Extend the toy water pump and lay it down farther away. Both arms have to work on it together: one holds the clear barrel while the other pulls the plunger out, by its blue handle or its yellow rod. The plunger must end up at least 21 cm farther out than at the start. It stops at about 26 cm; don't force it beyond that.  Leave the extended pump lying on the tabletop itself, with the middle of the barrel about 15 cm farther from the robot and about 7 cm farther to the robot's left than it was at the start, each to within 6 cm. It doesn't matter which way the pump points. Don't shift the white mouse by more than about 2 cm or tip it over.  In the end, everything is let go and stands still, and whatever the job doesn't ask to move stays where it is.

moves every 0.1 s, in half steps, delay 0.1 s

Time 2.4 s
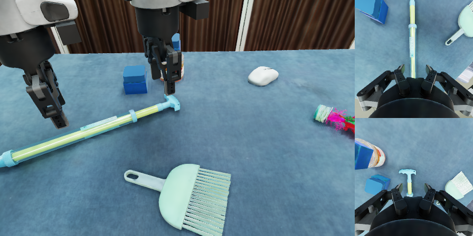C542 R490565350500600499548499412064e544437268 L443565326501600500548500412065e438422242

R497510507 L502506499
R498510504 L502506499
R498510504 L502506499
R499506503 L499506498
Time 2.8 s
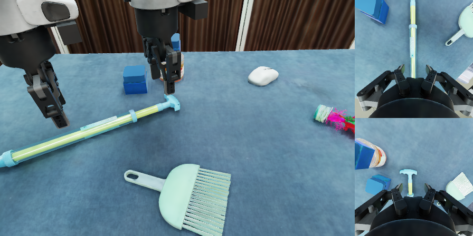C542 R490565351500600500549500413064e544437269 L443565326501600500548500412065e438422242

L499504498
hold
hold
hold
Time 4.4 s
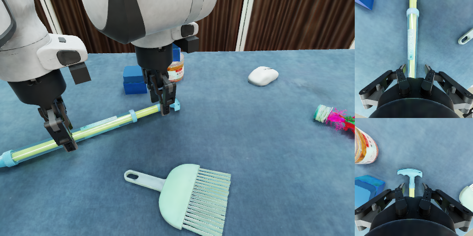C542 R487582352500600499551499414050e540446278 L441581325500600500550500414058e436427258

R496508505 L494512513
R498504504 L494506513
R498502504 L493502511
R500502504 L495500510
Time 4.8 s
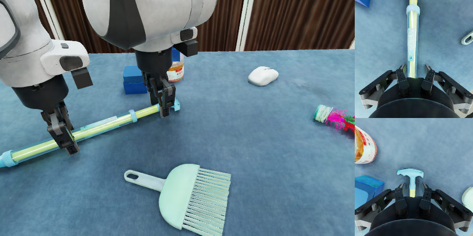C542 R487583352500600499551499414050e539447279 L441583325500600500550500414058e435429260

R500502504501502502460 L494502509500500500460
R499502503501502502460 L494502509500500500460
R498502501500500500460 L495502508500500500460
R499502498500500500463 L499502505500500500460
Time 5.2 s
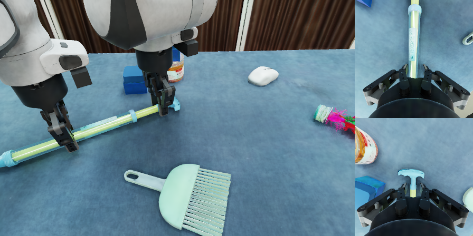C542 R487583353500600500551500414033e539447279 L441583326500600500551500414040e435429260

R500500500500500500472 L501502502500502500465
R500500500500500500481 L503500501500502500474
R499500498500500500482 L502502499499502498475
R499500498500500500482 L502502499499502498475
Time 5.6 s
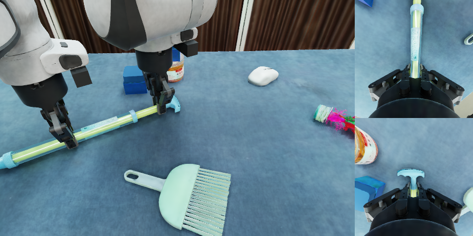C542 R486584353500600500551500414018e539447279 L440583326500600500551500414026e435429261

R499500498500500500482 L502500499
L502500499
hold
hold
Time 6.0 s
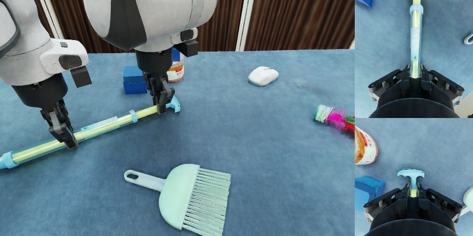C542 R486584353500600500550500414018e539447279 L440583326500600500550500414026e435429261

hold
R499492498 L502492499
R499482498 L502482499
R499464498 L502464499
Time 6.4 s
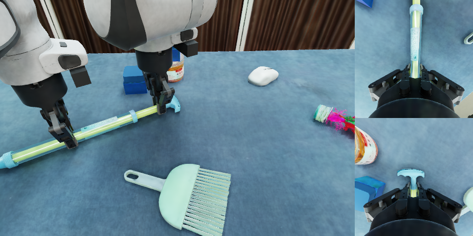C542 R486584353500600500550500414018e539447279 L440583326500600500550500413026e435429261

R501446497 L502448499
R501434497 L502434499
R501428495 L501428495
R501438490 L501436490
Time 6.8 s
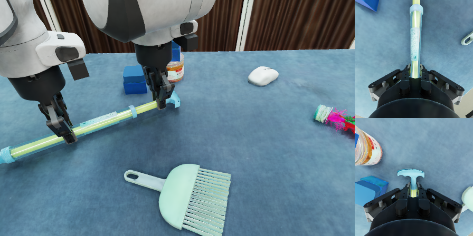C542 R486578355500600501550501414018e540445277 L441578328501600501550500413026e436427257

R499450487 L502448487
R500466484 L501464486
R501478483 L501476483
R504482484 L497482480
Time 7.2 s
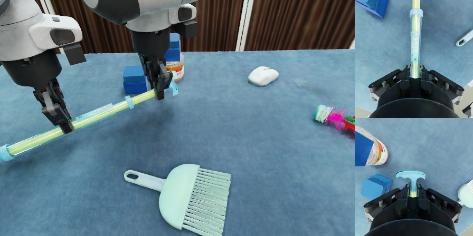C542 R486574355500600502551502414017e540443275 L441574329501600501550501413021e436425253

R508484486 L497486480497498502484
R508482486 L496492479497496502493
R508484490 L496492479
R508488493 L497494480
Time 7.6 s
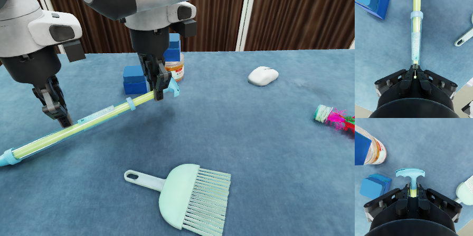C542 R486574354500600500550500413017e540443275 L441573328501600501549500413001e436425251

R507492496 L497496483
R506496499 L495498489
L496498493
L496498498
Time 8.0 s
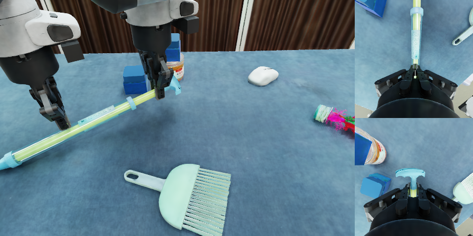C542 R486572353500600500551500414017e541442273 L441572326501600500551499414001e436424250

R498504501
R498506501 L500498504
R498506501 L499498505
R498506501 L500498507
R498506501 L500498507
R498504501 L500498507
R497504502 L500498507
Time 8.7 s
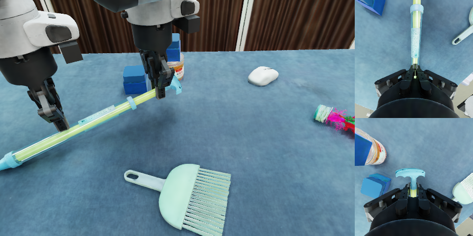C542 R487572353500600500551500414017e541441273 L441572325500600499551499414001e436424249

R497504502 L500498507
R498504501 L501498506
R498504501 L500498504
R498504501
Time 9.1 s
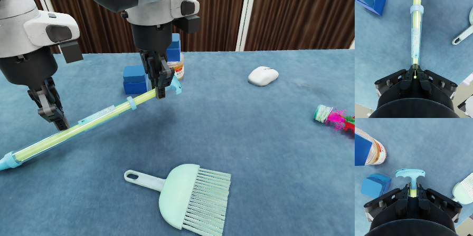C542 R487572353500600500551500414017e541441273 L441572326500600500551500414001e436424249

R497504502
R497504502
R497504502
R497504502 L500502500500500500540
R497504502 L500502500500500500540
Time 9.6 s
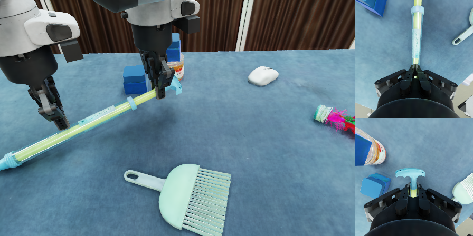C542 R487572353500600500551500414017e541441273 L441572326500600500551500414003e436424249

R497502502 L500502500500500500540
R498500504 L500502500500500500540
R498500504 L500502500500500500533
R498500504 L500502500500500500524
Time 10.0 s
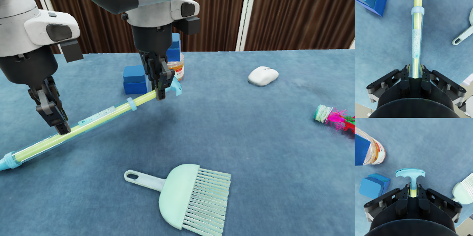C542 R487572352500600499551499414017e541442274 L441572326500600500551500414041e436424249

R498500504 L500502500500500500515
R498500504 L500502500500500500506
R498498504
hold
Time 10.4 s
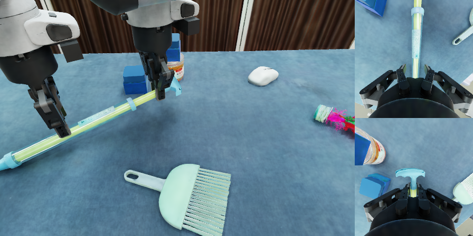C542 R486572353500600500551500414017e541442274 L441572326500600500551500414056e436424250

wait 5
L500512500
L502522499
L502534499
L502542499
L502540499
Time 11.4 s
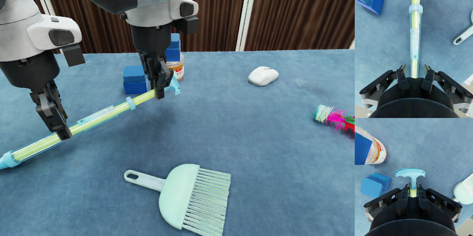C542 R486572353500600500551500414017e541442274 L441574326500600499551500414056e436425251

L500536500
L499524503
L498516504
L496508505
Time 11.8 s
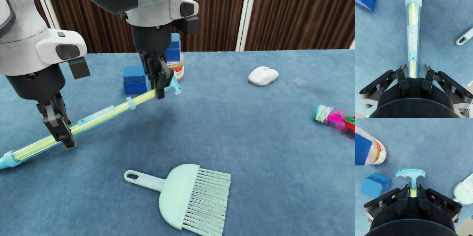C542 R486572353500600500551500414017e541442274 L442579325500600499551499414056e436427256

L495504508
L495502508503500501460
L495502508503500501460
L496502505502500499460
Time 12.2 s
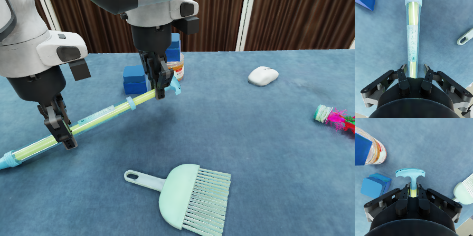C542 R486572353500600500551500414017e541442274 L441579325500600499551499414047e436427257

L499502503500500500460
L501502502500500500467
L503502498500502500474
L503502498500502500474
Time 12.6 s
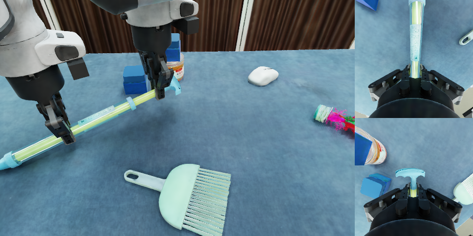C542 R486572353500600500551500414017e541442274 L441579326500600500551500414026e436427257

L503502498500502500474
L503502498
L502502496
L502502496
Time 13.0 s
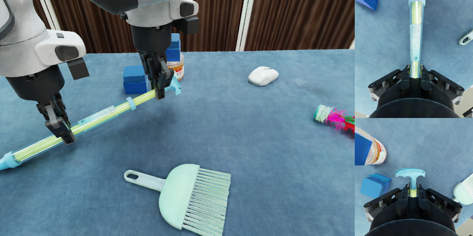C542 R486572353500600500551500414017e541442274 L441579326500600500551500414026e436427256

L502502496
L502496496
L502488496
L502478496
L502466496
L502460496
L502452496
L502450496
L504452495
L504458495
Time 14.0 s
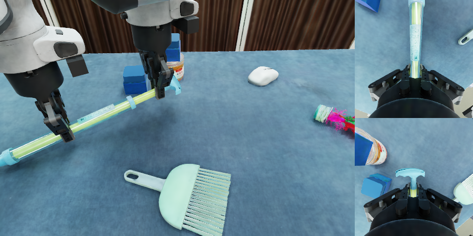C542 R486572353500600500551500414017e541442274 L440578326499600501551501414026e436426255

R501502497 L504462495
R501502497 L505466492
R501502497 L505468492
R501502497 L505468492
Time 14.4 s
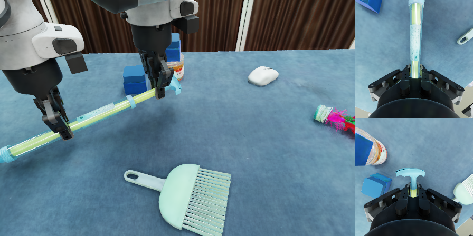C542 R486572353500600500551500414017e541442274 L440576326499600500550501414026e436426253

L504470495
L504476495
L503484498
L501494497
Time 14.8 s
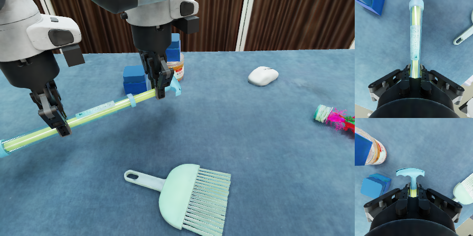C542 R487572353500600500551500414017e541442274 L441573326500600500551500414026e436425250

hold
L500506500
L500508500
L500508500
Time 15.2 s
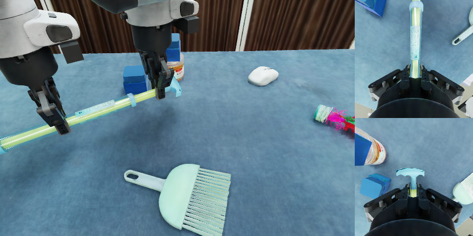C542 R487572353500600500551499414017e541442274 L441572326500600501551501414026e437424249

R512500509500504500490 L496506509497506499490
R526500519500510500490 L491506520497510499490
R553500533501518502490 L482506536497518499490
R576500545502526499490 L476508550497524499490
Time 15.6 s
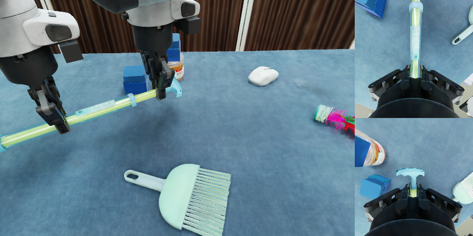C542 R488573353500600499548499412017e542442274 L441571327500600501547501412026e436424249

R573498542502522499490 L476510545497522499490
R583496541503524501490 L473512552496524500490
R589496535503528501490 L470514555496526500490
R591494531503530501490 L467512557497528502490
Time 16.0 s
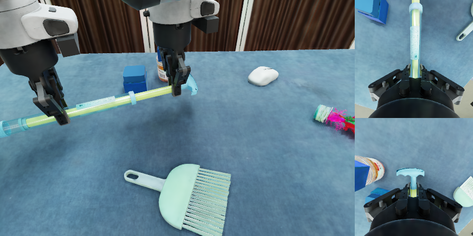C542 R499573358501600499537498407017e544442275 L438571334501600502536501407026e435426253

R600494521503532501490 L462514561497530502490
R605494511503534501490 L457516564497532502490
R598492504504532502490 L456516562495532503490
R600492491505534501490 L452518564495534503490
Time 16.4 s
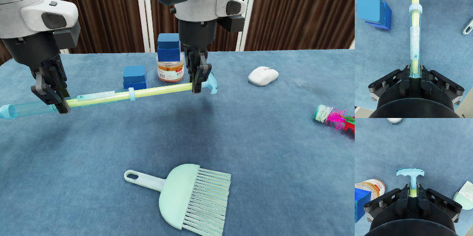C542 R511573361501600498524497403017e547441274 L436570341501600502524502403026e434427257

R601492481505536501490 L452518567495534503490
R593490476505534501490 L451520562496532505490
R592496463505534501490 L450524563496532505490
R589500453505534501490 L448528564496532505490
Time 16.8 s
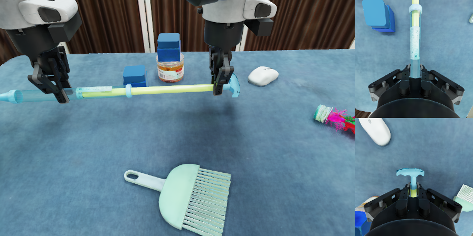C542 R525574358500600498507498400017e551438272 L432570351502600502506502400026e432430263

R584502449504532500490 L449532562496532505490
R568514454504526500490 L451544551496526505490
R553522463504520500490 L455552541496518505490
R539526472504514502490 L459556529494514506490
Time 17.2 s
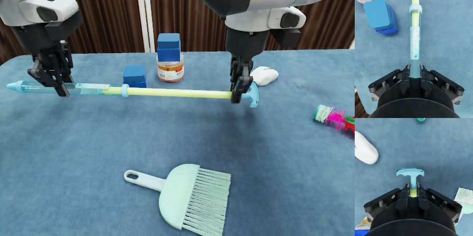C542 R534576351501600498493498400017e553436269 L430573357502600502493502400026e430433268

R529520482504510502490 L462550523496508505490
R521520492505506501490 L464548517497504507490
R515518502 L464546515497502507490
R513520506 L463544513499500505490
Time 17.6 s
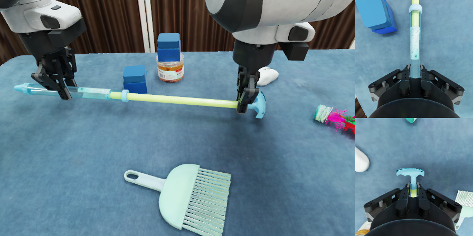C542 R536580348500600498489498401017e553436269 L430576359503600501489501401026e429436272

R511520507 L463546513499500505490
R512518509 L463542513499500505490
R512518509 L465542512500500507490
R512520509 L465542512501498506490
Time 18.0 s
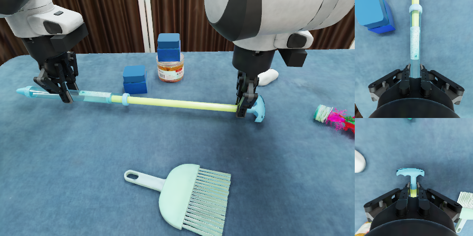C542 R535582348500600498489498401017e553437270 L429578359503600499488500401026e429437274

R513516511 L465538512501498506490
R513512511 L465534512501498506490
R513506511 L465530512501498506490
R512504512 L465526512501498506490
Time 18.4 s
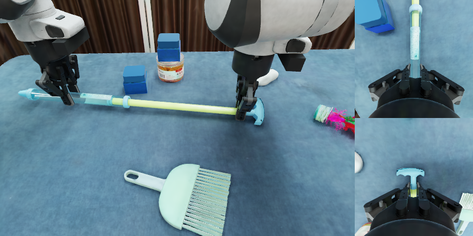C542 R536584348500600498489498401017e553437272 L430580359503600499488500401026e428438275

R512502512 L465526512501498506490
R511500510 L466526509500498507490
R510498508 L474522504
R510498508 L488514503
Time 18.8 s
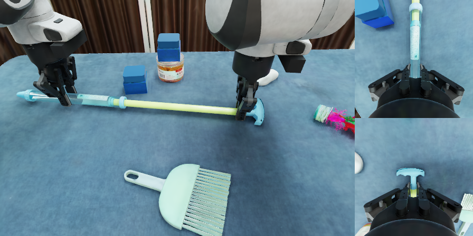C542 R536584348500600499489499401017e553438272 L425583360500600500488500401026e427439277

R509498506 L498506504
R509498504
R507498503
L502500496
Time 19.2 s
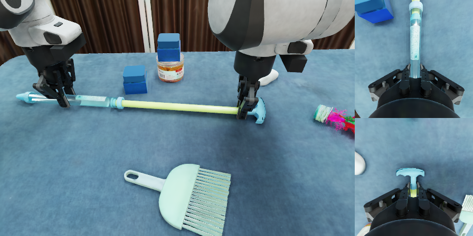C542 R537584349500600500489500401017e554438272 L425583361500600500489500401026e427440278

L502500496
R496498498 L502500496
R496500498 L502500496
R496498498 L502500496
R496498498 L502500496
R496498498 L502500496
R496498498 L502500496
R496498498 L502500496
R496498498 L502500496
L502500496
L504500495
L504500495
R499498498500500500538 L504500495499500498534
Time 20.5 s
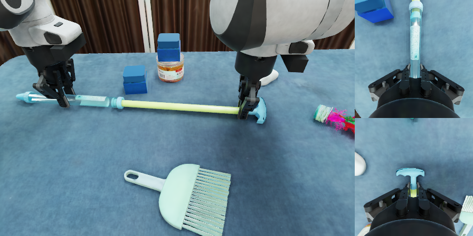C542 R537584349500600500489500401017e554438272 L425583361500600500489500401026e427440278

R499496498500500500538 L504500495499500498534
R499496498500500500537 L504498495499500498534
R500496496497498499528 L505492497500500500525
R501488495497498499520 L505476501502500499516
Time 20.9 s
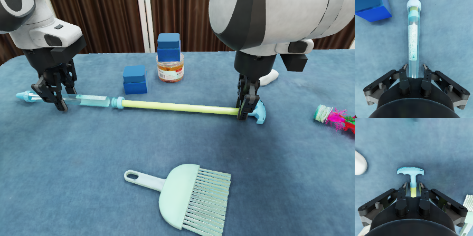C542 R537584350500600501488501401039e554438272 L425585360500600499489499401048e427441278

R503478493497498499512 L504464502502500499507
R505448492 L504432502
R505420490 L503402501
R506388487 L505366497
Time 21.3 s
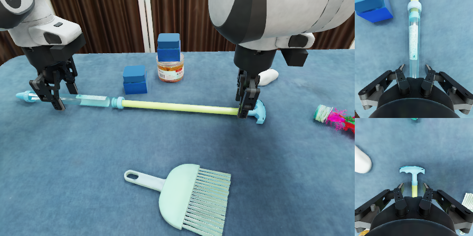C542 R536580351500600502489502401055e554436269 L424582361499600500489499401060e427439276

R507366484 L507344496
R505366481 L512344493
R502374480494500501500 L514352492
R501408478494498501500 L514388489500500493500
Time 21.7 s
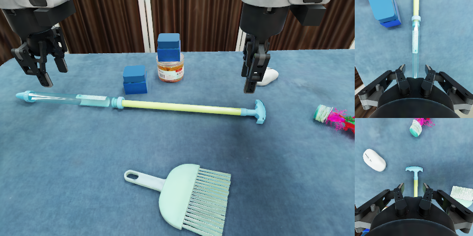C542 R537559352501600503488503401055e556429258 L423561362497600500489500401060e430432266

R499438479492498502500 L514418489500500493500
R497470480492498502500 L514452489499500494500
R497492483491498505500 L515474491498500492500
R496502486491498505500 L516484492498500492500
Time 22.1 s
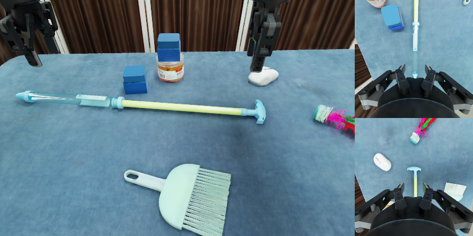C542 R537551351502600503488504401055e556426251 L423553361497600500489500401060e431429260

R496506486493496504500 L515486493499500491500
R496506486492496502500 L516486495499502491500
R496506486492496502500 L514484496500502493500
R497504490493496504500 L511484495
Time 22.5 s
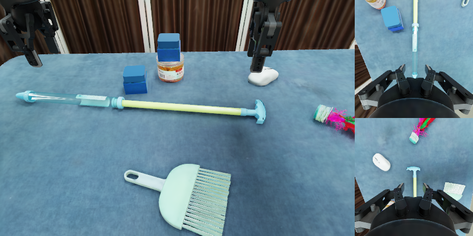C542 R537551350501600502488502401055e556426251 L424553361499600500489500401060e431428260

R498502497 L507486496
L503490498
L501496497
hold
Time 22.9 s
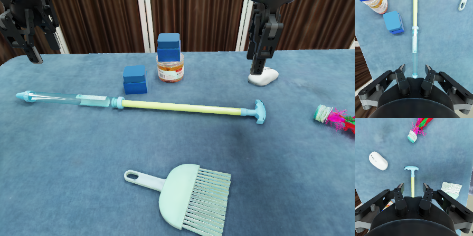C542 R537552349500600500489500401055e556426251 L425551361500600500489500401060e431428259

R500500504 L501504497
R500500504 L501504497
R500500504
R500500504
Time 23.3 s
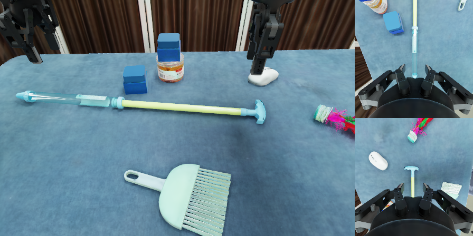C542 R537552349500600500489500401055e556426251 L425551360500600500488500401060e431428258

hold
hold
hold
hold
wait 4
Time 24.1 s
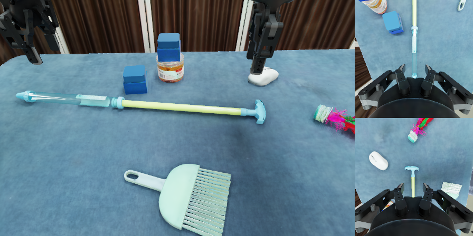C542 R537552349500600500489499401055e556426251 L425551360500600500488500401060e431428258

hold
hold
hold
hold
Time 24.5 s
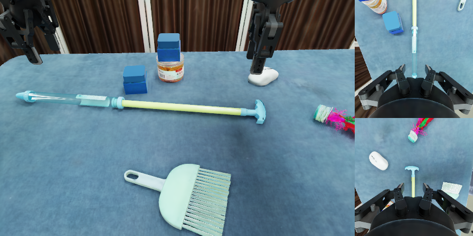C542 R537552349500600500489499401055e556426251 L425551360500600500488500401060e431428258

hold
hold
hold
hold
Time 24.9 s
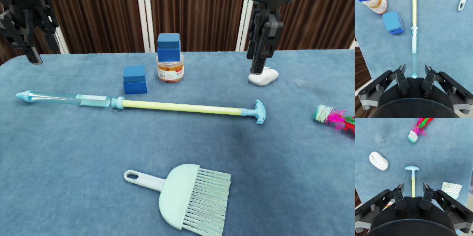C542 R537552349500600500489499401055e556426251 L425551360500600500488500401060e431428258

done
